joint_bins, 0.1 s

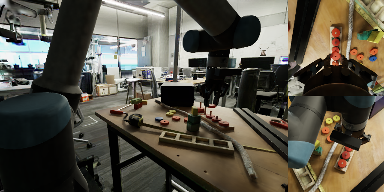R joints -197 -70 100 -122 -84 101, 613 -17 83, 5 9 -99, -89 46 0, 33. Camera -1 -319 250, 61 76 -21, 78 -63 -2

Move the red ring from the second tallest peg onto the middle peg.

128 128 128 128 128 128 1
